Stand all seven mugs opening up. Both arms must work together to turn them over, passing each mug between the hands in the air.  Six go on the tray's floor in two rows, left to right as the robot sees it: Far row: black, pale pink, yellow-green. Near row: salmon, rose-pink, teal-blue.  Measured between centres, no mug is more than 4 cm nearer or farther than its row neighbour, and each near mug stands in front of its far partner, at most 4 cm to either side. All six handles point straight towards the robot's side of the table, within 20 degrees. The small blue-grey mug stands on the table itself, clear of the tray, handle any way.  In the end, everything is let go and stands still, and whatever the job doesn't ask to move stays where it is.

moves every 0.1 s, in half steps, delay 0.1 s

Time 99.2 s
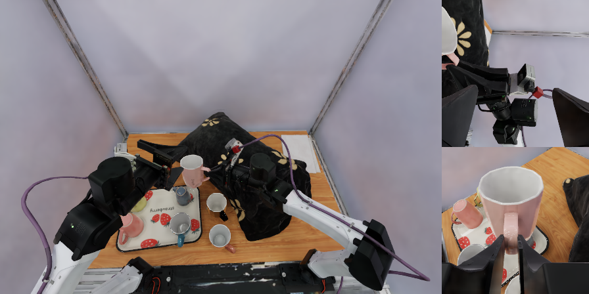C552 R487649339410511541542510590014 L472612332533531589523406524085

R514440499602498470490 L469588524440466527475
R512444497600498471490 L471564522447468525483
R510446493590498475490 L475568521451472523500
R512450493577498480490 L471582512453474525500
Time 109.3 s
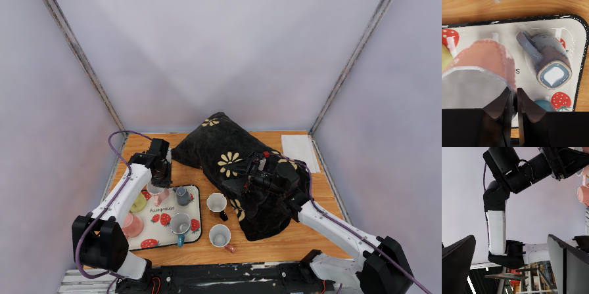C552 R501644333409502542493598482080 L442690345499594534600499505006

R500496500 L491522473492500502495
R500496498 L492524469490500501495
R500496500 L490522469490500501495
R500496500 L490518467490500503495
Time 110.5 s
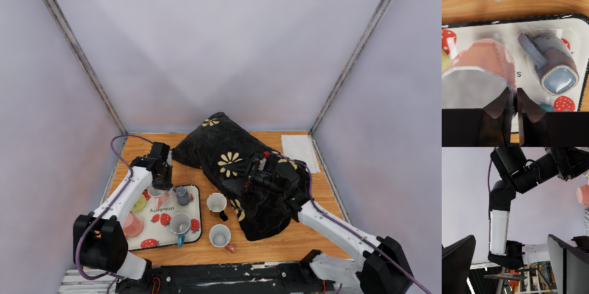C552 R501644333409502542494598482080 L441694343499595532600500505006

R498496498 L497502488
R500496500 L498502494
hold
hold
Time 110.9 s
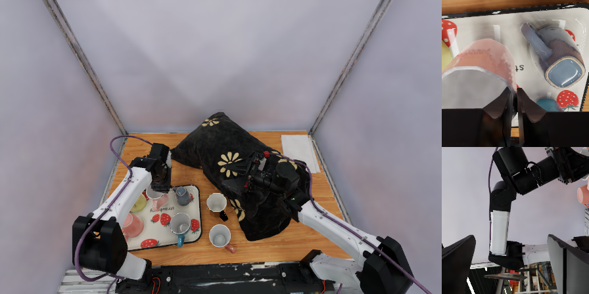C552 R501643333409501542493598483080 L441694342498595530600500505006

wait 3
L502506506
L502512508
L501520512
L501526516
L503526518
L503526518
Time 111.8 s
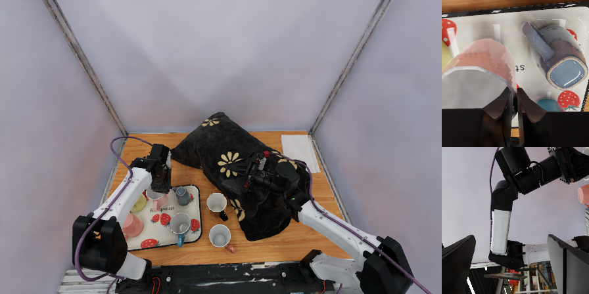C552 R501643333409501542493598483080 L440695342498595530600500505006

L503526516
L503530514
L503526512500500500521
L503522512500500500521
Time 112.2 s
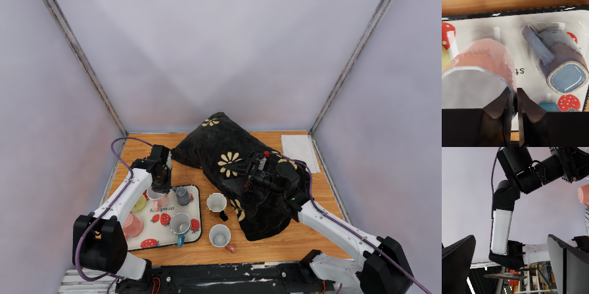C552 R501643333409501542493598483080 L440697342498595531600500505007

L503518512500502500518
L504520508
L504520506
L504520504
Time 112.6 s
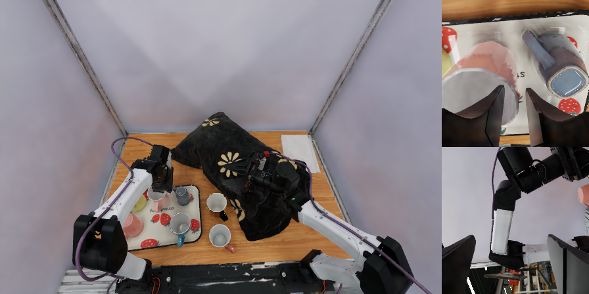C552 R501643333409501542493598483080 L440697344498594533600500505026

L504518500
L504498498496500498506
L504478498498500498506
L504452498498500498505
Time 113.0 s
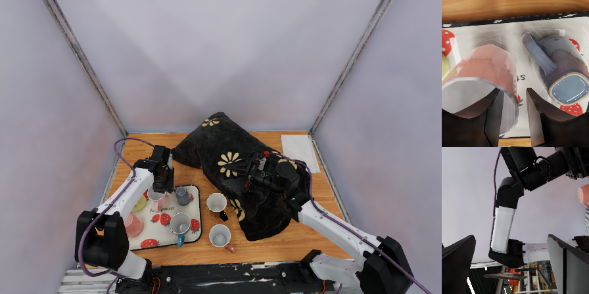C552 R501643333409501542493598483080 L440699344498595531600501505031

L504428500
L500404500496504498500
L497394490488510499500
L472420460480514499540
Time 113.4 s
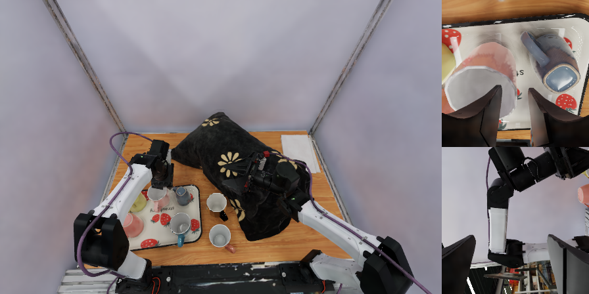C552 R501643333409501542493598483080 L440686346498595532600501503037

L454450433472518500540
L437476408468518500538
L458478426476516499513
L464480430484518497508
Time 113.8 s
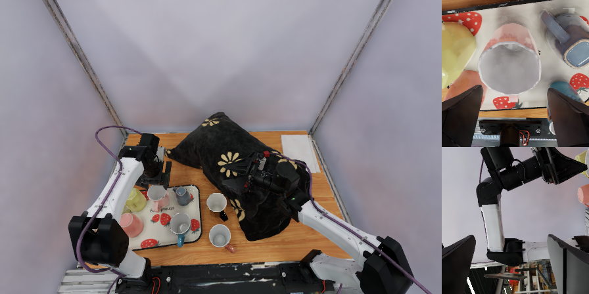C552 R501643333409501542493598483080 L431684339497598520600504499081

L462484426486520495500
L450492417484520495500
L458492430486514495500
L460496430486516495500
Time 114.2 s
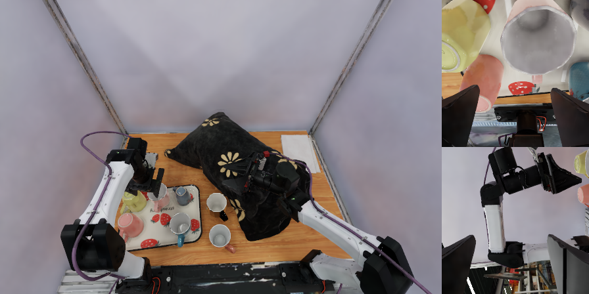C552 R501643333409501542493598483080 L422684331497599514600504493082

L460498430486520495500
L454500421484520495500
L462494434488516495500
L471492440490516495500
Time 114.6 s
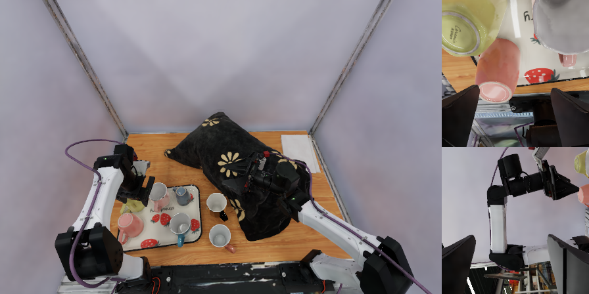C552 R501643333409501542493598483080 L413686323497600508599504488082

L479492447490516493500
L481494449490514493500
L485492453492512494500
L492492458492510494500
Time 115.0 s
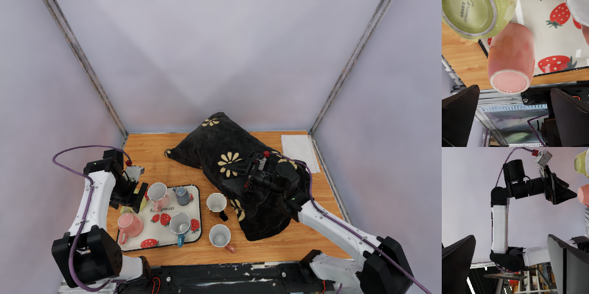C552 R501643333409501542493598483080 L408687318498600505598503482082

L496490462494510494500
L500490464494508496500
L500490466494506496500
L502490466494506496500
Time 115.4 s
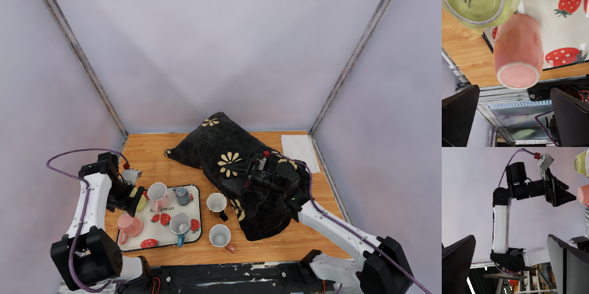C552 R501643333409501542493598483080 L406688316498600503598503479082

L498490466494504496500
L502490468494504496500
L506488472496502496500
L511488477496502496500
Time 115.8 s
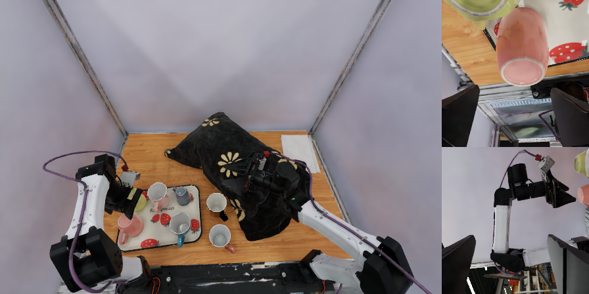C552 R501643333409501542493598483080 L404688314498600502597502478082

L511488479
L511488479
L513488479
L511488481
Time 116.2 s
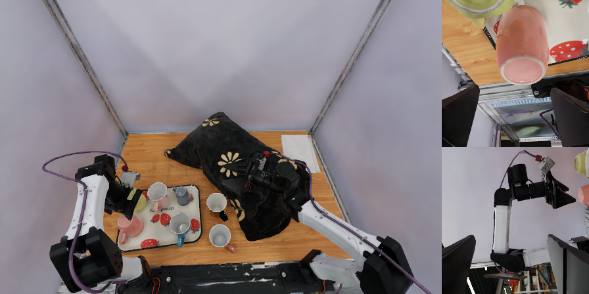C552 R501643333409501542493598483080 L404688313498600501597502477082

L509492486
L506496492
hold
L502502504
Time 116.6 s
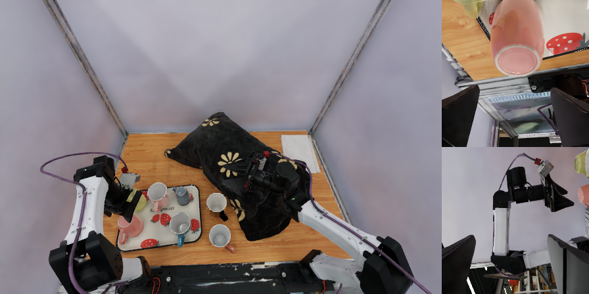C552 R501643333409501542493598483080 L405686311499600500597501477082

L502502506
L500502506
L500502504
L500502504
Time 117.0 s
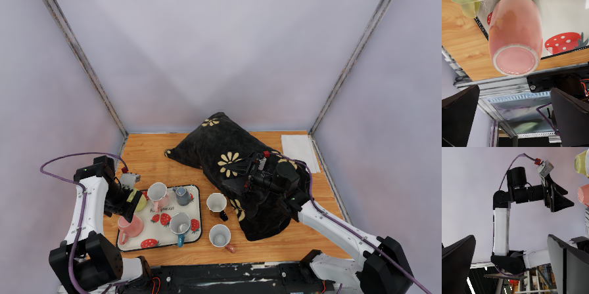C552 R501643333409501542493598483080 L405686311500600500597500477082

L498502504
L498502504
L498502504
L498502504
L500530504
L502560506
L504578504
L502576508
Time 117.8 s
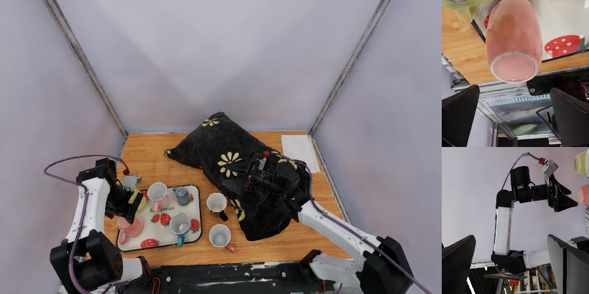C552 R501643333409501542493598483080 L406693309501600498597499477082

L499558516506500502500
L497546518506500502500
L497532516506500502500
L497524512
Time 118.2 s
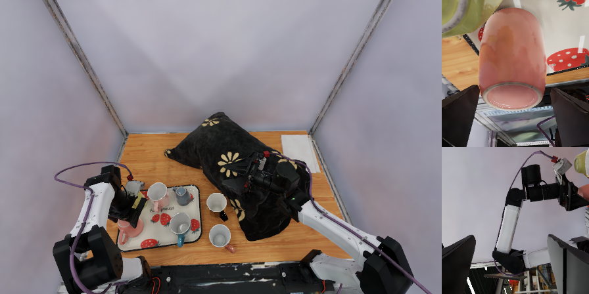C552 R501643333409501542493598483080 L406701310500600499597500477082

L500516508502500502460
L502510506500500500460
L502506504500500500460
L500506504500500502460
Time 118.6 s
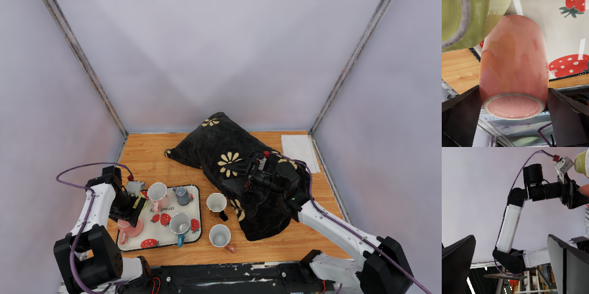C552 R501643333409501542493598483080 L406702310501600500597499477072

L502506504500500502460
L502478504
L500448502
L500404504504500498490
L500364506508500498490
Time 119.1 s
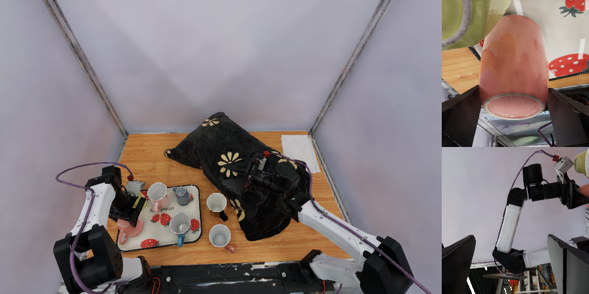C552 R501643333409501542493598483080 L405699311500600500597500477072

L502350502521498489490
L509352488529498482490
L515362477533498474490
L525362477540500472490
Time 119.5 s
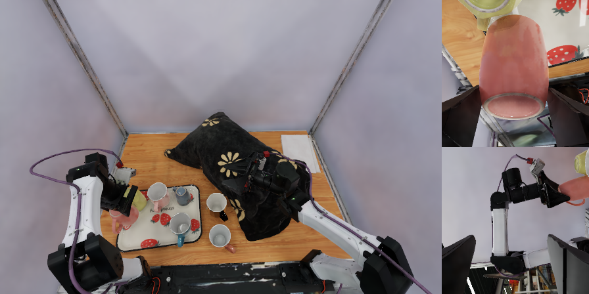C552 R501643333409501542493598483080 L403679314505599514598498481072

L548374493546504472490
L568388504548504471490
L591410513548504471490
L603424522548502471490
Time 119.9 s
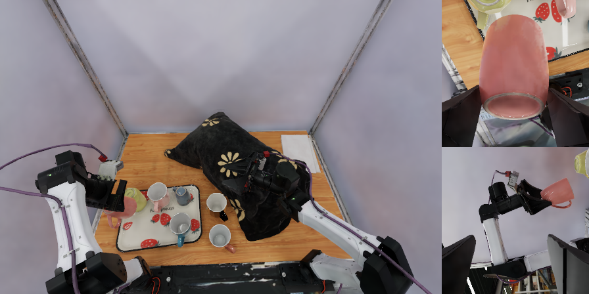C552 R501643333409501542493598483080 L410664314518592534597489480072

L591438523541500476490
L594444531543500476490
L594452537543498476490
L584460539539496476490
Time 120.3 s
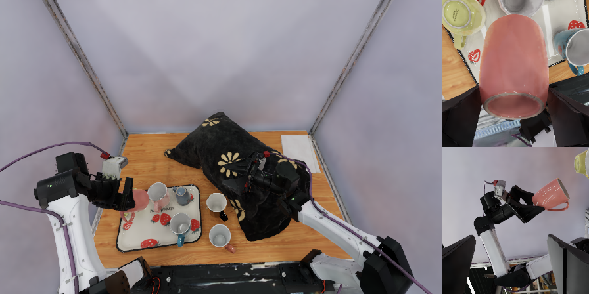C552 R501643333409501542493598483080 L421659316525585546596484478072

L586452543543494476490
L585446549547492475490
L579446548547494477490
L583440551549494475490
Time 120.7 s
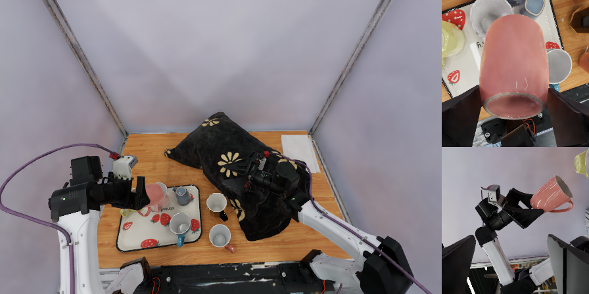C552 R501643333409501542493598483080 L433657318531576557595479476072

L583434555551492475490
L575436556549492477490
L573430558551490477490
L569424564555486477490
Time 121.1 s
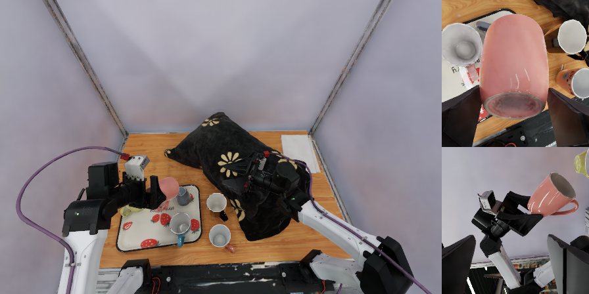C552 R501643333409501542493598483080 L446655321539565566592473472072

L563424562555486479490
L567416562557484477490
L561408563559482475490
L561404563560482473490
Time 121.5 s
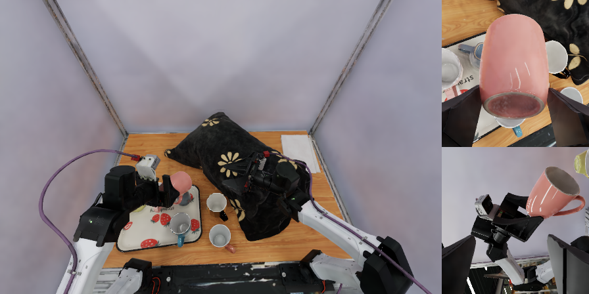C552 R501643333409501542493598483080 L458654325542554573591472469072

L539406556551482475490
L529402552549482475490
L523400547547484477490
L528406542547486477490
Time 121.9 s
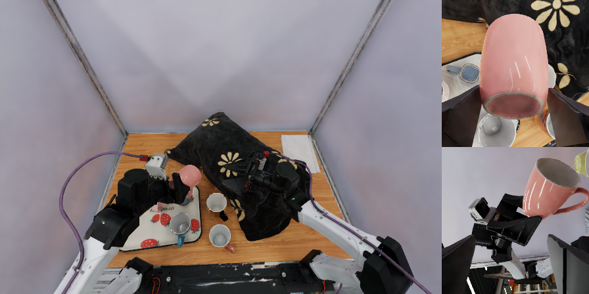C552 R501643333409501542493598483080 L464652329542544580590471469072

L530410534543490478490
L524412533541490478490
L518410531539490478490
L516410531539490478490
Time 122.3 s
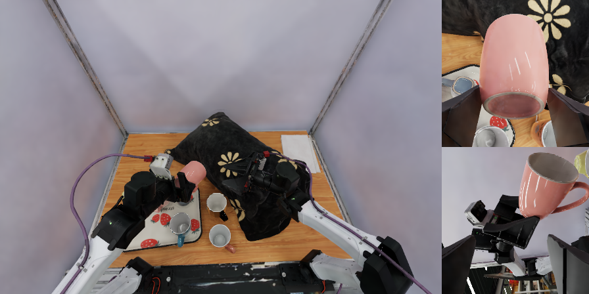C552 R501643333409501542493598483080 L468651331543537582590471467072

L518414529537490478490
L521414527535492478490
L515418525533492480490
L509420525511480439490
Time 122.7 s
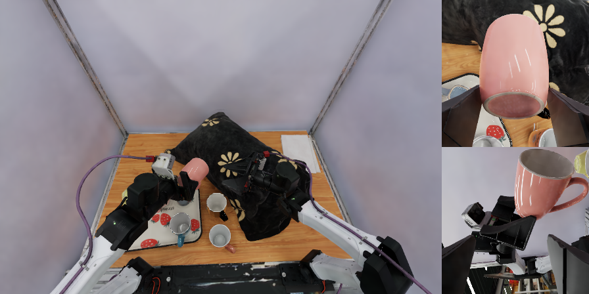C552 R501643333409501542493598483080 L471650332543533584589470466072

L503422520488468399490
L503422518469460364490
L503416514462458346490
L512408507461458336490
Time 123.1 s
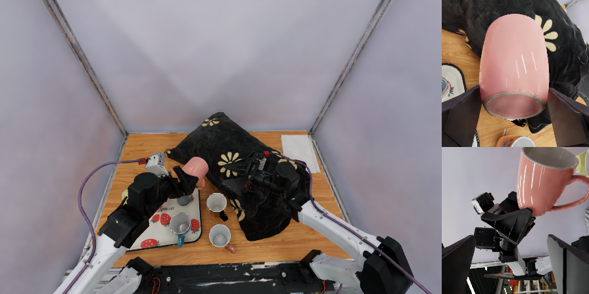C552 R501643333409501542493598483080 L469652334538534586573432494072

L514402503461460332490
L514398505481470371490
L510396507501482410490
L506396508517490445490
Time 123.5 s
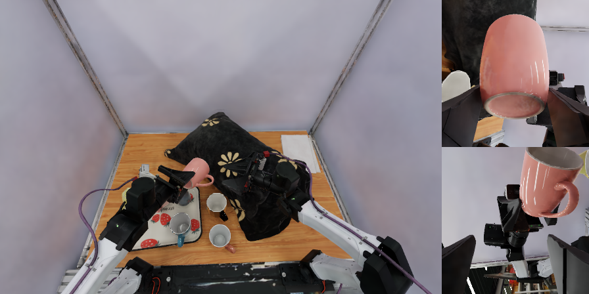C552 R501643333409501542493598483080 L471653334539535585524407527072

L504400508524494463490
L500406506527496473490
L500410506527498477490
L500416506529498482490
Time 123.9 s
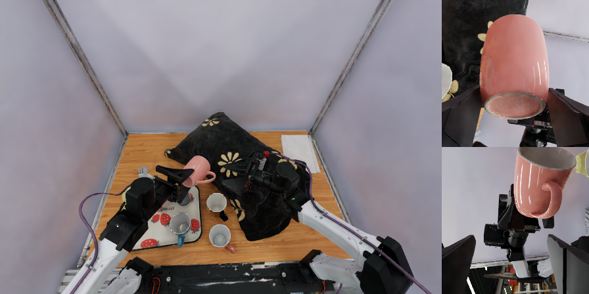C552 R501643333409501542493598483080 L471650334540531586514405528072

L500426506527498485490
L502442506521500491490
L502458506516500495490
L502472504510500499490
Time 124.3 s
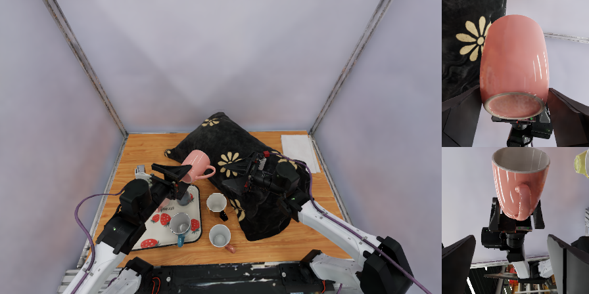C552 R501643333409501542493598483080 L471642334541521589508402519072

L502480504506500500490
L500488502
L500492502
hold
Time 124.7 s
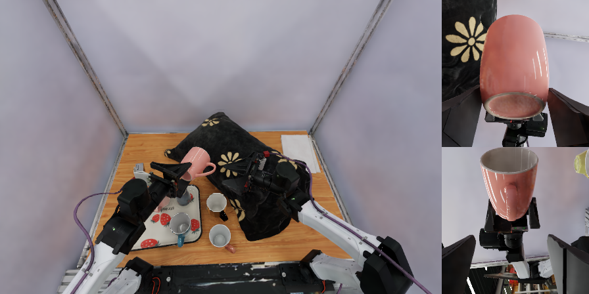C552 R501643333409501542493598483080 L471640335541518589507402517072

L500506502
L500506502
L500506500
L500504500
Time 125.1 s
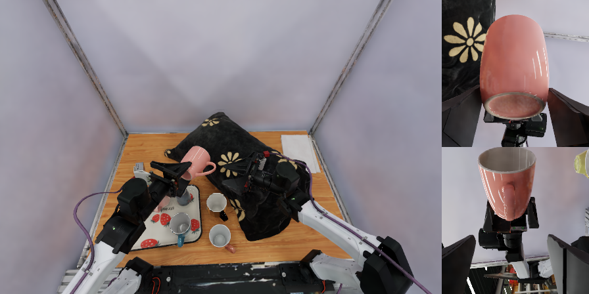C552 R501643333409501542493598483080 L471640335541518589508402517072

L500504498
hold
L500504498
L500504498
L500504498
R473498509504500504500 L498504498
R447496517507500510500
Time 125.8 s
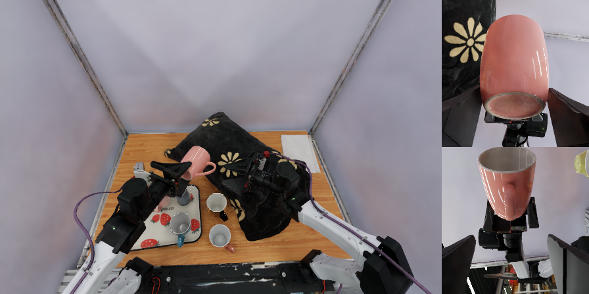C552 R500644334409501542493598483080 L471640335541519589508402517072

R433494522507502510500
R431486522507502510500
R451472517509504511460
R465462516511504511460
